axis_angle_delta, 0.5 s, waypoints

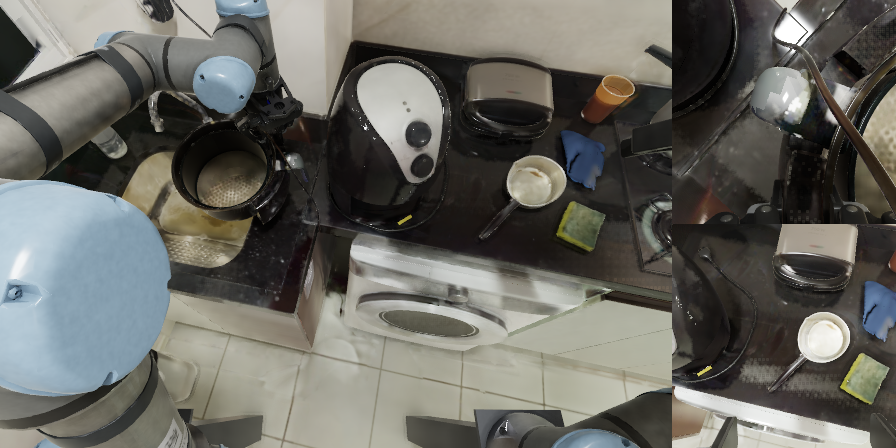R 372 -403 426, 47 1 -88, 2 -100 0, 87. L 616 137 150, -1 0 -100, -53 85 0, 30. Camera 89 -4 773, 45 0 -89, 0 -100 0

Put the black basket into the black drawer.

left position: 4.0 -1.6 -2.2; rotation: -0.40 0.92 0.01 5.3; gripper: 0.0
